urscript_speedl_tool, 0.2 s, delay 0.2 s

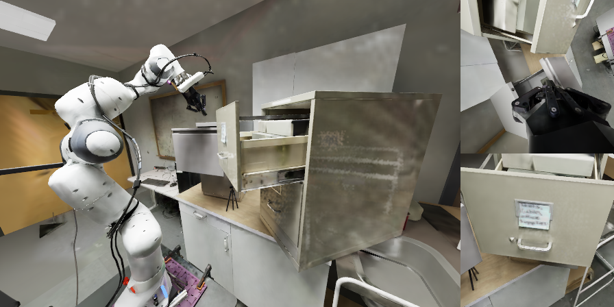R -145 -46 813, 49 82 30, -70 58 -42, 0. Camera 686, -1 23 97, 100 4 0

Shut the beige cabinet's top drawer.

speedl(in_tool([0.103, 0.011, 0.003, 0.01, 0.13, 0.21]), a=5)
rq_move(254)
